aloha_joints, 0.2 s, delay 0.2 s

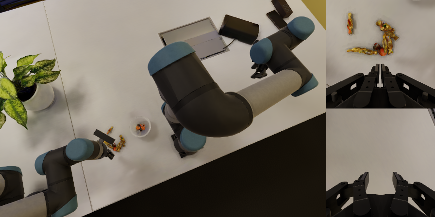R joints -356 -94 114 -110 -90 -140, 177 -843 221, 0 -1 -100, 83 -56 0, 46. L joints -181 -85 127 -132 -90 -42, 113 -13 88, 0 0 -100, -78 -63 0, 5. Camera -19 -266 941, 26 -11 -96, -39 -92 0
[-3.153, -1.487, 2.222, -2.308, -1.571, -0.727, 0.06, -6.207, -1.646, 1.987, -1.916, -1.573, -2.446, 0.54]

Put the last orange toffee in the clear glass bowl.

[-3.208, -1.393, 2.230, -2.406, -1.575, -1.552, 0.02, -6.207, -1.646, 1.987, -1.916, -1.573, -2.446, 0.54]
